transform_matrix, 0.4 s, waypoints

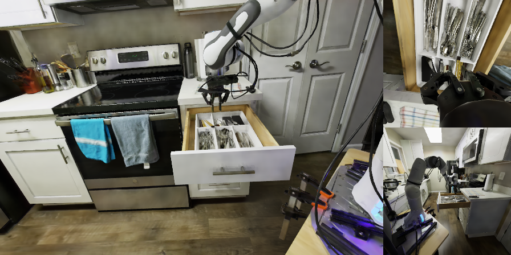R 643 -53 -16, 0 -3 -100, 56 83 -2, 34. Camera 59 607 321, 69 -58 -44, -67 -74 -7
matrix: -0.831 0.556 0.004 0.643 0.556 0.831 -0.031 -0.053 -0.021 -0.024 -1.000 -0.016; gripper: 0.034

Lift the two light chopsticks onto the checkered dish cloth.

matrix: -0.833 0.553 0.001 0.648 0.553 0.833 -0.001 -0.032 -0.001 -0.001 -1.000 -0.078
